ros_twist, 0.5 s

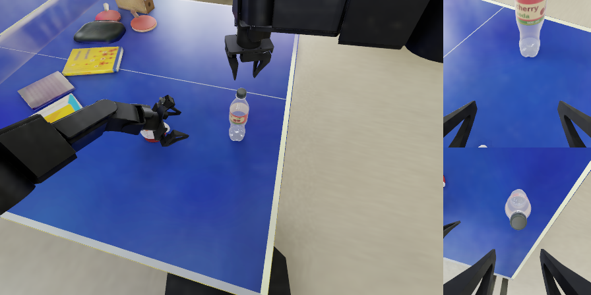R 653 -33 313, 0 1 -100, 18 -98 -1, 51. L 619 165 135, 33 -73 -60, -93 -35 -9, 95. Base. Camera 219 23 668, 50 1 -86, 1 -100 -1

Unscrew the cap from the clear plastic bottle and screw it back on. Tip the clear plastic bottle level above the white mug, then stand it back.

right_twist: {linear: {x: 0.001, y: 0.001, z: -0.016}, angular: {x: 0.00, y: 0.01, z: 0.00}}
right_gripper: {position: 0.052}
left_twist: {linear: {x: -0.022, y: -0.116, z: 0.018}, angular: {x: -0.69, y: -0.23, z: 0.10}}
left_gripper: {position: 0.096}
cmd_vel: {linear: {x: 0.000, y: 0.000}, angular: {z: 0.000}}
